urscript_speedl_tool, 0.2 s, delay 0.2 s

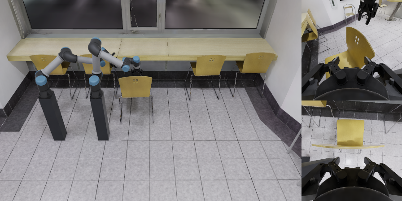R -165 1660 2472, -2 95 31, 100 0 7, 85. L -408 1656 2677, 71 64 -28, -43 7 -90, 85. Camera 1819, 0 64 77, 100 0 0

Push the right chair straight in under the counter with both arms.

speedl(in_tool([-0.006, -0.007, 0.050, 0.00, 0.00, 0.00]), a=5) # right
rq_move(0) # right
speedl(in_tool([0.000, 0.000, 0.000, 0.00, 0.00, 0.00]), a=5) # left
rq_move(0) # left
